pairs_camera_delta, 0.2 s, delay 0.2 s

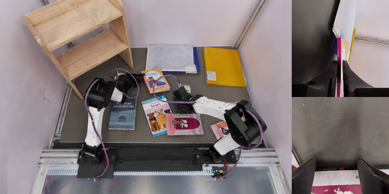R 208 79 1018, 4 2 100, 100 -2 -4, 59. L -21 -141 1128, 46 -64 62, 7 -67 -74, 7. Camera 954, -4 -48 -87

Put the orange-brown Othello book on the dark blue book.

R: position x=+2 y=+19 z=-14 rotation rx=-0.7 ry=+0.6 rz=+0.0 grip=+1 | L: position x=-2 y=-28 z=-45 rotation rx=+4.6 ry=+2.1 rz=-1.4 grip=-7
